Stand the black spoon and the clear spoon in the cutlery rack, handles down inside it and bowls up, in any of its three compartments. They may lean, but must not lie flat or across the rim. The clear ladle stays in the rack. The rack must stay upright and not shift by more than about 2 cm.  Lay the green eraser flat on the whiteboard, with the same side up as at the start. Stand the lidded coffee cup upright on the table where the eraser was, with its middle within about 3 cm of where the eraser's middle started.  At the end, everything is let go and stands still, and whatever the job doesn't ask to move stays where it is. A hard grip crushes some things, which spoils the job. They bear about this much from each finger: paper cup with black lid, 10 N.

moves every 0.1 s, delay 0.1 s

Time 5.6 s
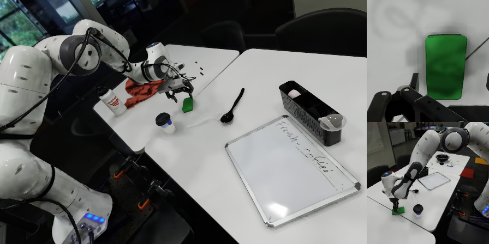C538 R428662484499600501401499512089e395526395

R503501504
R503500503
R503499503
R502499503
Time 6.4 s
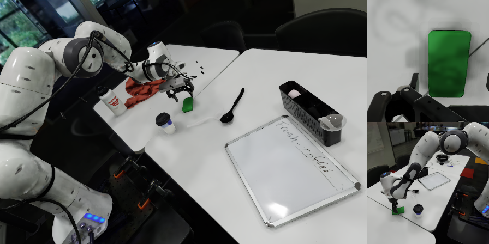C538 R429663485500600500401500510089e395528395

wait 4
R500510497
R500520495
R501526495
R502528497
R505520500
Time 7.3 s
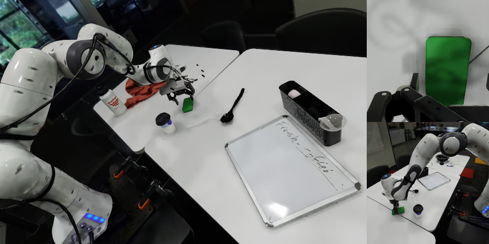C538 R427668483498600498401499510089e395531396

R506512503
R507505504502501498500
R507501504502501498500
R506500503502501498460
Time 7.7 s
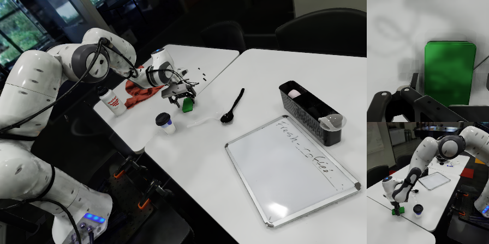C538 R427671483498600498401498510089e396533396

R505501502502501498460
R504501501502501498460
R502502500501500499470
R500501499500500499480
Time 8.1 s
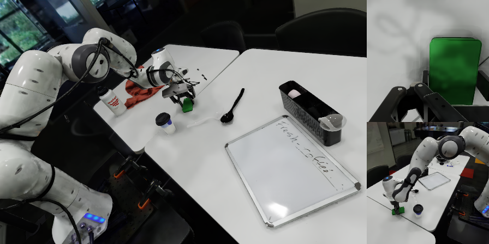C538 R429671484499600500401499511059e396534396

R499501499500500499487
R499501499500500499488
R499501499500500500488
R498501498500500500489
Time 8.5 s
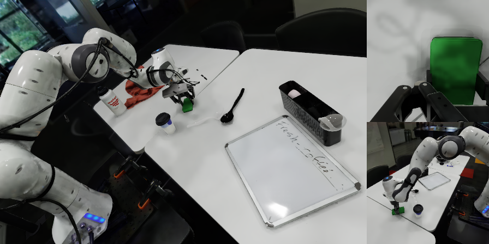C538 R429671484500600500401500510057e396534396

R498501498
R498501498
R498501498
R498501498
R498494498
R498487498
R498473498
R498459498
R498445497
